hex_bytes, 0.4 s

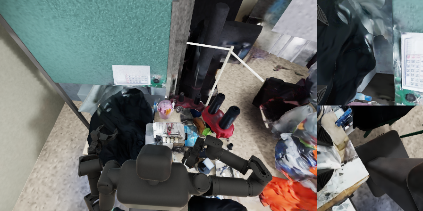R 213 1156 278, -17 94 -29, -86 0 51, 40. L -335 1044 522, 30 26 92, 95 0 -31, 94. Camera 1232, 1 83 56, 100 -1 0

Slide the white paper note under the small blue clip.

7B96639A06977ECC9A9F5800800800800800800000
